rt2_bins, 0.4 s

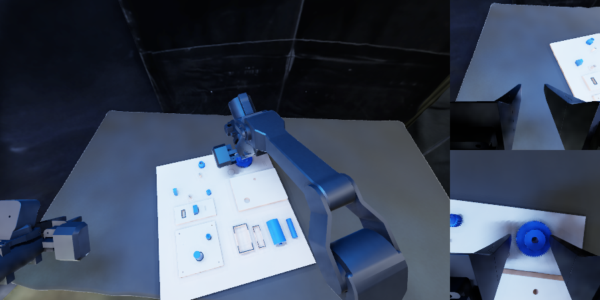R 514 -31 47, 35 15 -93, 39 -92 0, 54. L 259 338 154, 67 2 -75, 4 -100 0, 31. Camera 173 -18 561, 57 7 -82, 6 -100 -4

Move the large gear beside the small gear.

0 127 128 129 129 128 128 96 128 128 128 128 128 128 161
